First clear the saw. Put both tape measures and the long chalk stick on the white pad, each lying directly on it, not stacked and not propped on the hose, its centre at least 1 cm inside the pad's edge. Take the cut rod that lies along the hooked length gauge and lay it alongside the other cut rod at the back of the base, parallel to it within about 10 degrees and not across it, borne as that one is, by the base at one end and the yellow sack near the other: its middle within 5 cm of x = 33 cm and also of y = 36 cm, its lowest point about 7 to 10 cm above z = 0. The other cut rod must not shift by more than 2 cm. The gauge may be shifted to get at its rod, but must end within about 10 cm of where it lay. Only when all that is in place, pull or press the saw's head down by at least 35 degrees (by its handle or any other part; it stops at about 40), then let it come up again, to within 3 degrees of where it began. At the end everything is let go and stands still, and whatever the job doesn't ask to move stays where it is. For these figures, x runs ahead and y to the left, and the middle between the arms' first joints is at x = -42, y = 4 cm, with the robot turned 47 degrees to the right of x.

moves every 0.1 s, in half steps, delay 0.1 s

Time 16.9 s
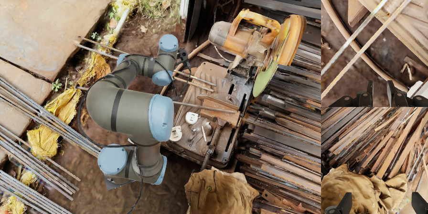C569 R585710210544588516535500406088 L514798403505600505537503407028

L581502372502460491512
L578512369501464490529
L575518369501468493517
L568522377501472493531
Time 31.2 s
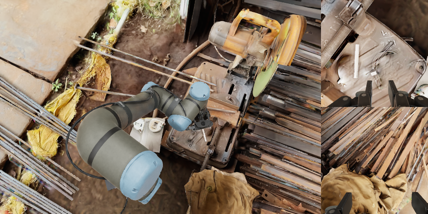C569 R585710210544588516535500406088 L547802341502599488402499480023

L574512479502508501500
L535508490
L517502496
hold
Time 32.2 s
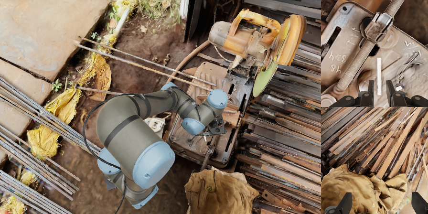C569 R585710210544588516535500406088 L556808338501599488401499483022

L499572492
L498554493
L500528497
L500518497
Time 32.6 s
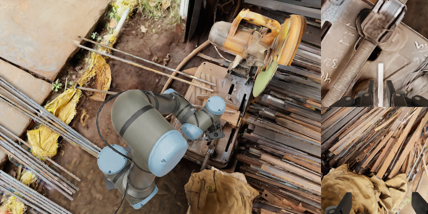C569 R585710210544588516535500406088 L556819337501599489402499482022

L500506500
hold
L497500500500500500478
L497498500500500500478
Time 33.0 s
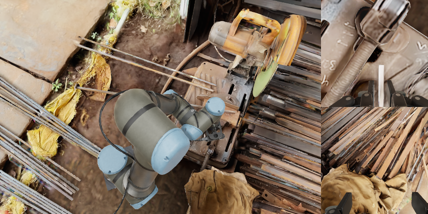C569 R585710210544588516535500406088 L557821337501599489402498482020

L498498499500500500480
L500498500500500500493
L500500500500500500493
L500500500500500500493
L493482505
L485464508
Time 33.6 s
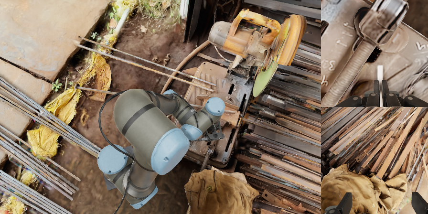C569 R585710210544588516535500406088 L556820337500599489402498482007

L449456514496494502493
L415464517495486503493
L373480513490472505493
L356490506489462507493
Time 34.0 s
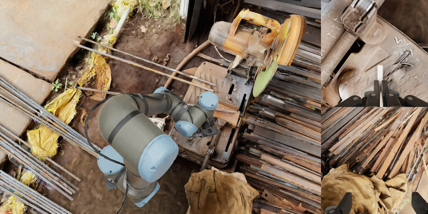C569 R585710210544588516535500406088 L546814339500599486403497476007

L341504501485456508493
L341508501485456508493
L344518501485456508493
L344524501487456510493
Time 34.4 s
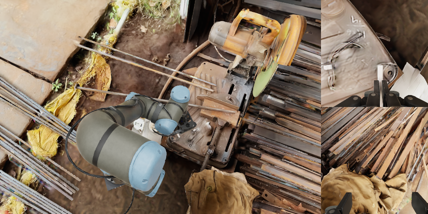C569 R585710210544588516535500406088 L514815339500597477415488449007

L345536499487456510493
L345540499485456508493
L359554498485460508493
L372564499488464508493
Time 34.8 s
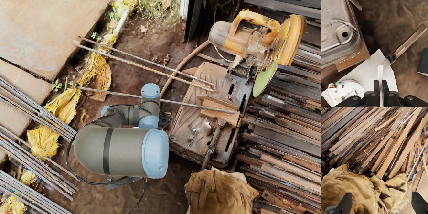C569 R585710210544588516535500406088 L486822340502595468433478429007

L417594492492476506493
L454612489495484503493
L489606488497494500493
L498584490
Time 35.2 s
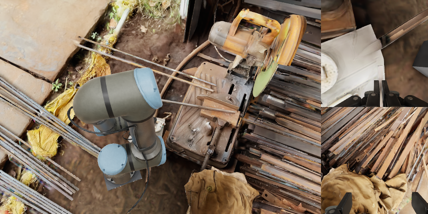C569 R585710210544588516535500406088 L475840338504594465442473423007

L501554496
L503542497
L500520500
L500510500
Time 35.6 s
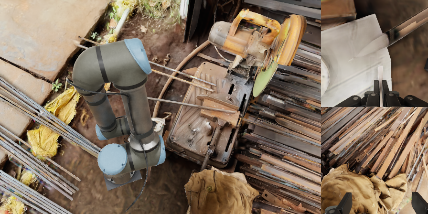C569 R585710210544588516535500406088 L475848338504594465442473423007

hold
hold
L500500500500500500514
L500498500500500500513
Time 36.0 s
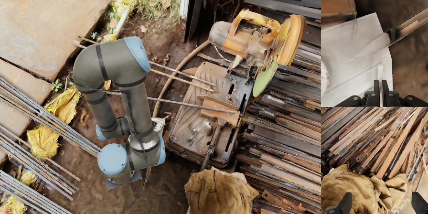C569 R585710210544588516535500406088 L475848338504594465442474423007

L500498500500500500513
hold
L499476502
L495452506
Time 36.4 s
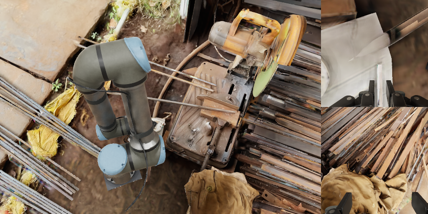C569 R585710210544588516535500406088 L475848338504594465442473423020

L496406517
L496380523
L515358541508498499500
L532358549513496498500
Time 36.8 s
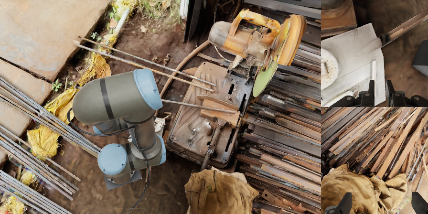C569 R585710210544588516535500406088 L475828341504594465442474422020

L551358560518494497500
L556362561518494497500
L562364563518494497500
L561364560518496497500
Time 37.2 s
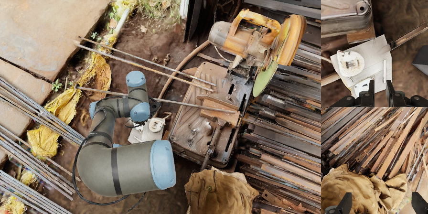C569 R585710210544588516535500406088 L483805351507597475445483418020

L563364562518496497500
L561366560518494497500
L563366562518494497500
L561364560518494497500
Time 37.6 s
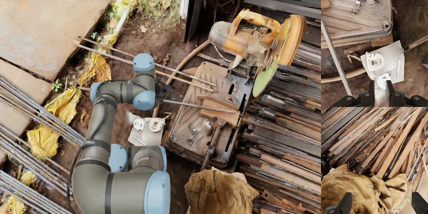C569 R585710210544588516535500406088 L494781363509599486447493415020

L566364559518494497500
L568366559517494496500
L575370554517494496500
L579370552515494497500
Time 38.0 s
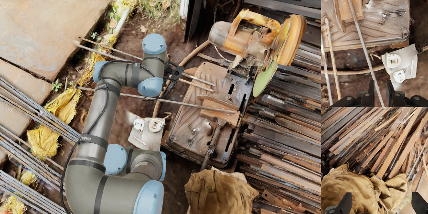C569 R585710210544588516535500406088 L506756374511599498451504413020

L586372547517494499509
L590374545517494499509
L595380542517496496514
L598382539515496497506
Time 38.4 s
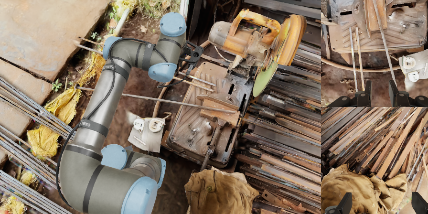C569 R585710210544588516535500406088 L524730384513599511455516412030

L603384536515496497513
L609386533515494497508
L612390530515494497515
L612392530515494497508
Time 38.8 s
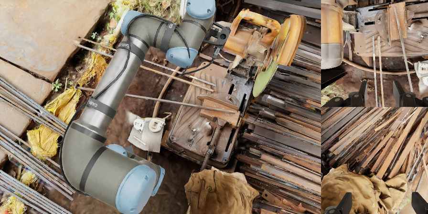C569 R585710210544588516535500406088 L544709391515597521458525413044

L614392529515496497515
L616392531515496497508
L623408537513496498513
L630422542511496499506
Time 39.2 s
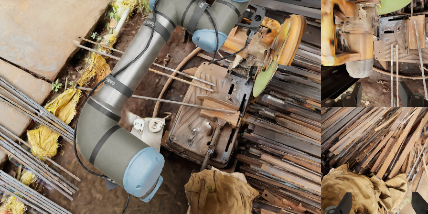C569 R585710210544588516535500406088 L562692396515594530460533414059

L630456548506498500506
L626474550504498501500
L597496541
L572500530
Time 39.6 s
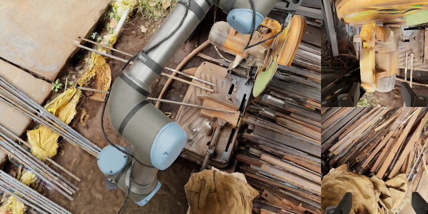C569 R585710210544588516535500406088 L588684406515593534462537415065

L532504512
L515500505
hold
hold
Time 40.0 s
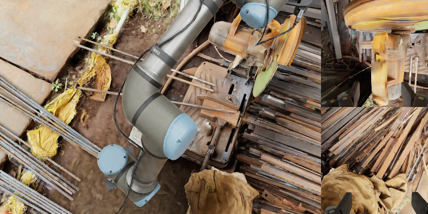C569 R585710210544588516535500406088 L592684408515593534462537415065

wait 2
L503524505
L507548516
L511580528
L511588533
L511580528500500497478
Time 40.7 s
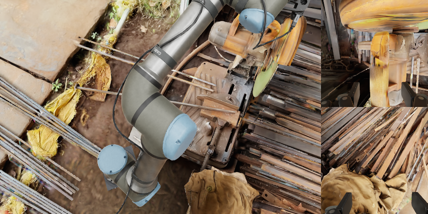C569 R585710210544588516535500406088 L594694411515593534462537415065

L509560523500500497478
L504530514500500500480
L500510506
hold
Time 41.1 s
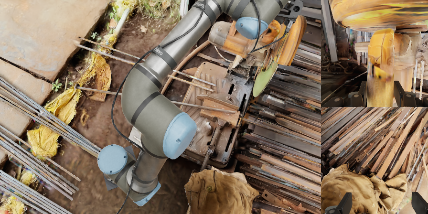C569 R585710210544588516535500406088 L595704415515593534462537415043

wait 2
L498500493
L495502488501500498500
L492502482
L492502482504500498500
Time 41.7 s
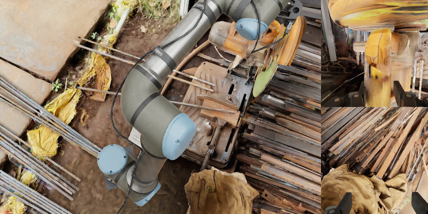C569 R585710210544588516535500406088 L594705414515593534462537415044

L487504473504500498500
L483506464507500498500
L478510455507500495500
L476512451508500497500
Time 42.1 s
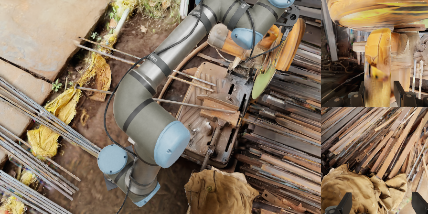C569 R585710210544588516535500406088 L592705409517591537463541417044

L474516444510500495500
L473518443511500496500
L471520441510500495500
L471522441510500495500
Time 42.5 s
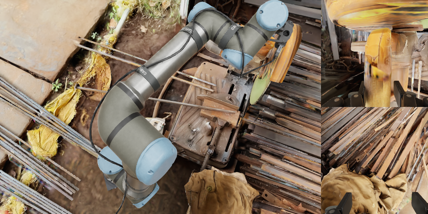C569 R585710210544588516535500406088 L587709398520587544464548420044

L471524441510500495500
L473526443511500496500
L473528445511500496500
L474530444511500496500
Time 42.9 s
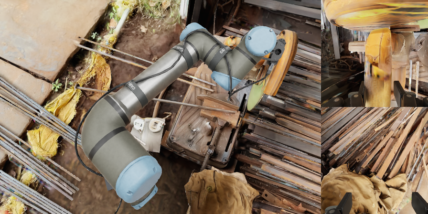C569 R585710210544588516535500406088 L583712389522584549466554423044

L474534444511500496500
L473534445511500496500
L475538447510500495500
L475538447510500495500
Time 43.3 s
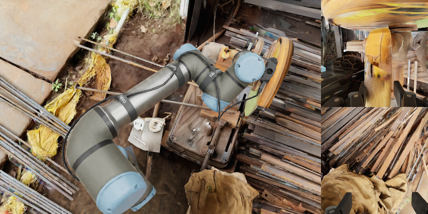C569 R585710210544588516535500406088 L578719379525579556468562428044

L475540449510500495500
L475544449511502496500
L476544451511500496500
L476546451511500496500
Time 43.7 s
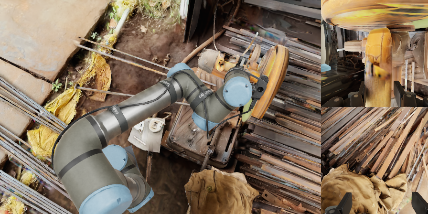C569 R585710210544588516535500406088 L573725370528573562470568433044

L478546455508500497500
L480546459508502497500
L485538469507500498500
L487534473504500498500
